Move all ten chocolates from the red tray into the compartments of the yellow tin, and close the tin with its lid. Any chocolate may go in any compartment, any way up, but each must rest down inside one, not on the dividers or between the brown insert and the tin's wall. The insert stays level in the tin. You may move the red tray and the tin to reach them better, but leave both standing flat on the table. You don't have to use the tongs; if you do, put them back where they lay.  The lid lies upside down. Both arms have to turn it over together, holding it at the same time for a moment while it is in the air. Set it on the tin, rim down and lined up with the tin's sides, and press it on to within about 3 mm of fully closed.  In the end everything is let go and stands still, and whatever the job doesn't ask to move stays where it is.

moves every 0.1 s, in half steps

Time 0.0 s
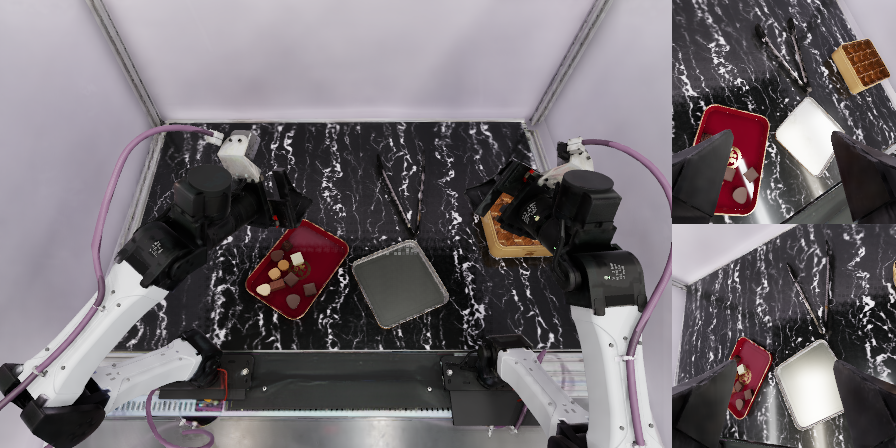C559 R567652352480542589586550496087 L479654354552534578584460462087

R509516507498498496495 L497512492498502504491
R516530516493498493495 L495526486497504506491
R527552529488496485486 L496554478491506515484
R532564537488490481490 L495574472486508522490
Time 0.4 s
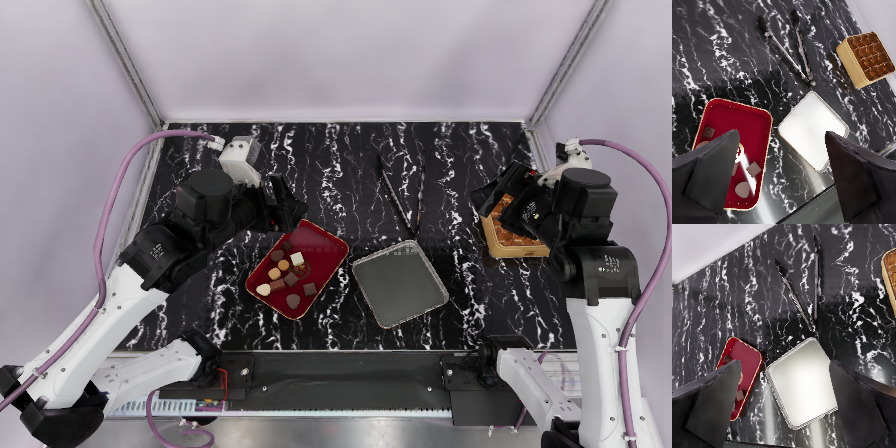C559 R571658355483547586588547491076 L478659352552538577584462462073

R530564539490486479493 L499580472484510524493
R530560541494484479488 L499588474483510528490
R529550543496482478489 L498592478483510528490
R531550545498482476492 L498598478483510530493
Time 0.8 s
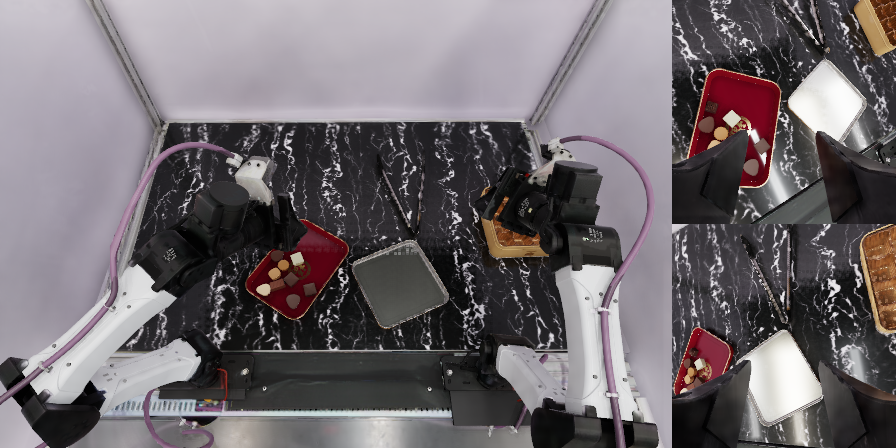C559 R576672360485559579592538489061 L478671348550551570586467462060

R526532538502486480500 L496578484487508526500
R526538540502486480488 L496578482487508526490
R530542541500486480489 L496576482487508526490
R537552548498486478492 L496590478485508530493
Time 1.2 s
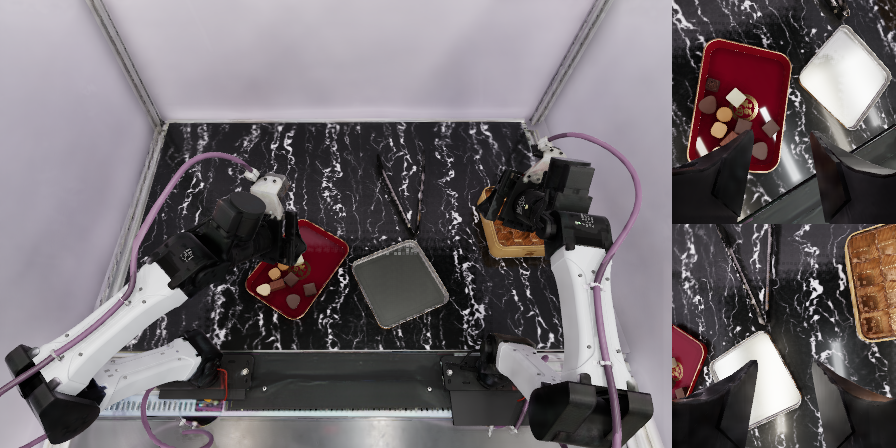C559 R581680365486565575595530491050 L479684345547562563588473460050

R530540539498488482500 L494572484489506525500
R530540539500488480488 L492572485491506525500
R533540543500488478489 L490572485491506525500
R541554550498488476492 L492584481487508529500
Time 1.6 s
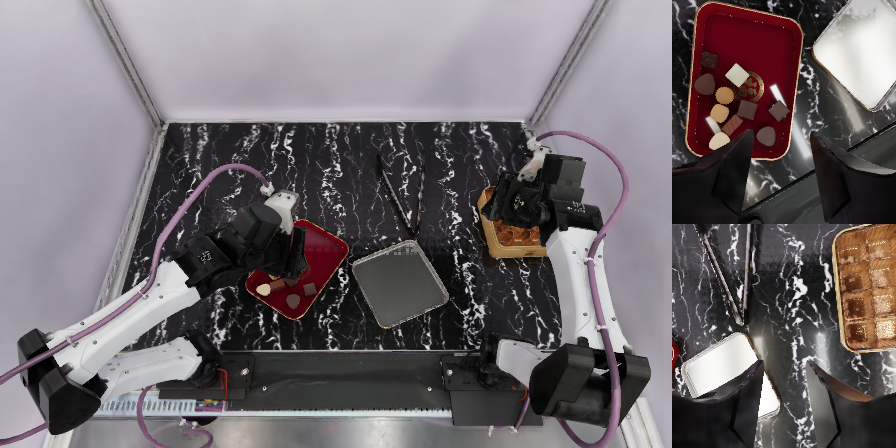C559 R584689370487570570597523494039 L478695342542572555589480459050

R536544541498490480500 L493566487490508523500
R538546538498492478491 L493562487492508523493
R540544540498490476491 L493562487494508521493
R545556548495490474493 L494574483491508525494
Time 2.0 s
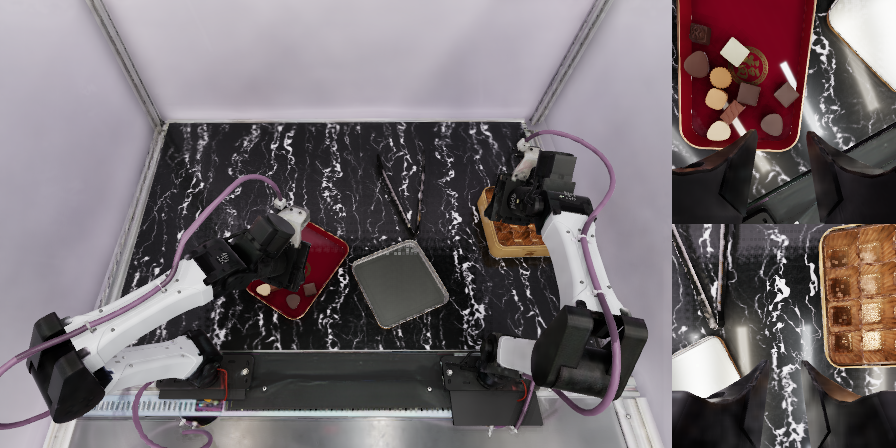C559 R589698374490576565599515498030 L478706338536580548589486457044

R538546536496492480500 L497558490494506519500
R536544533498494480500 L498540498497504514500
R531534529502494480500 L500522504503504508500
R531536531500494480500 L502518504503504508500
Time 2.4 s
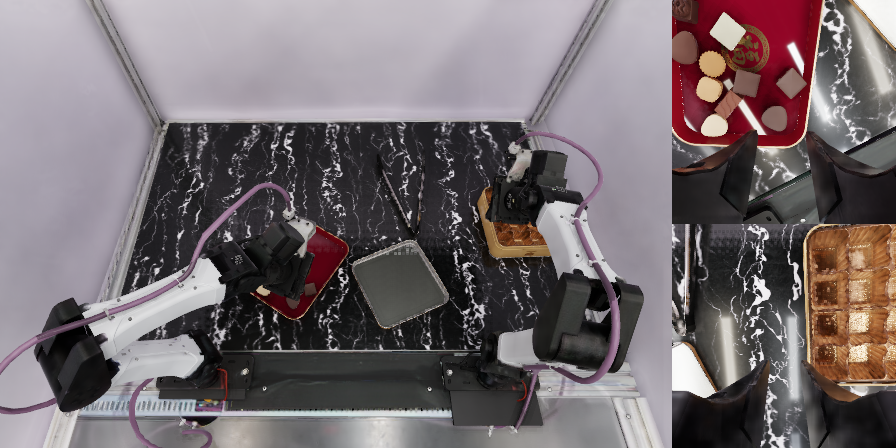C559 R593707378494579560600508500030 L477713336531585542589490456043

R529540527498494482500 L500520502503504508500
R525532524498494484500 L500518502503504508500
R518516520503494486500 L498514504503502508500
R516512518503496488500 L499508506505502506500
